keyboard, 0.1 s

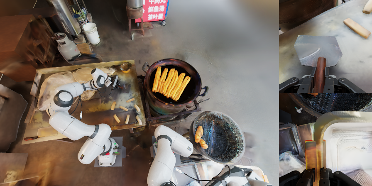R 634 1020 -163, 13 99 -2, 99 -13 -8, 11. L -223 1157 677, 56 83 0, -26 18 -95, 20. Camera 1335, 0 89 46, 100 0 0

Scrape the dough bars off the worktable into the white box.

R> a2 r10 w5 x11 L> d5 r1 w1 e2 j1 x20
